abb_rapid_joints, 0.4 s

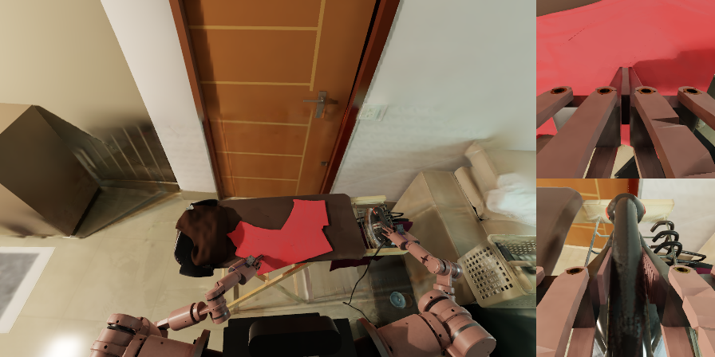R joints -117 72 144 -118 63 62 -21, 483 -558 39, 82 4 -58, 4 -100 -1, 24. L joints -87 -96 160 -119 35 75 -38, 369 59 20, 59 -50 -64, -65 -76 0, 0. Camera -58 46 1129, 62 -4 -78, -7 -100 -1
T_ROB_R: MoveAbsJ [-117.4,71.8,144.3,-117.6,63.4,62.0,-20.9], vmax, fine, tool0;
T_ROB_R: g_MoveTo 24.5;
T_ROB_L: MoveAbsJ [-87.5,-96.0,159.9,-119.4,35.2,75.3,-38.2], vmax, fine, tool0;
T_ROB_L: g_MoveTo 0.0;

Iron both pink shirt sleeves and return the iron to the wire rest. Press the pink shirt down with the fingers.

T_ROB_R: MoveAbsJ [-115.1,68.2,149.0,-121.3,64.0,69.7,-15.5], vmax, fine, tool0;
T_ROB_R: g_MoveTo 0.0;
